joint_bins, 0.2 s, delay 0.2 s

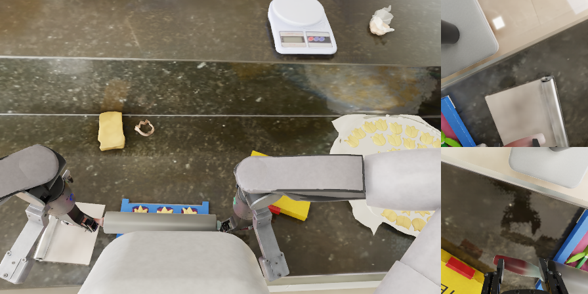R joints 125 39 -129 -125 -5 -28 59, 302 -121 60, 10 0 -100, -29 96 -3, 50. L joints -124 64 131 -122 26 -56 -56, 322 238 60, 11 0 -99, 39 92 4, 49. Camera -7 11 846, 56 -11 -82, -6 -99 9

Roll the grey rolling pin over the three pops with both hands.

118 125 134 148 133 112 132 181 138 116 120 148 122 119 129 180
